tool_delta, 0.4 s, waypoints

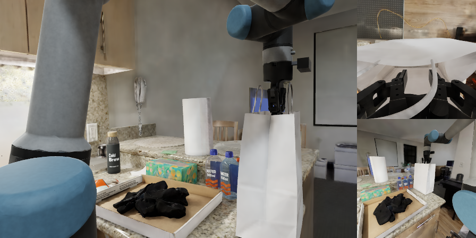R 276 49 611, 0 100 0, -56 0 -83, 38. Camera 366, 0 6 100, 100 3 0

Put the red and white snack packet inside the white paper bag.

R500500490500500500501
